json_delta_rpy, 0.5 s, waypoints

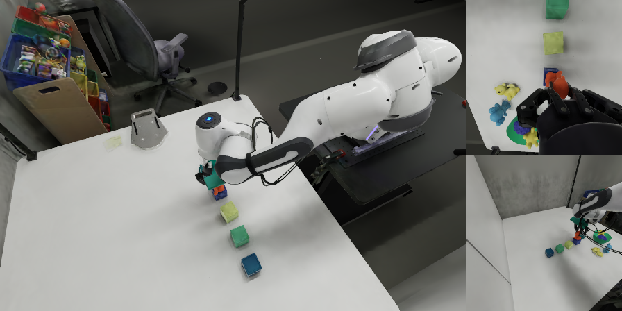R 658 -30 112, 1 0 -100, 100 2 1, 35. Camera 774 399 894, -24 -54 -81, -91 41 0

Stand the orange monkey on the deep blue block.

{"arm": {"position": {"x": -7.1, "y": 2.9, "z": -5.7}, "rotation": {"roll": 0.0, "pitch": -0.5, "yaw": -0.5}, "grip": 0.07}}
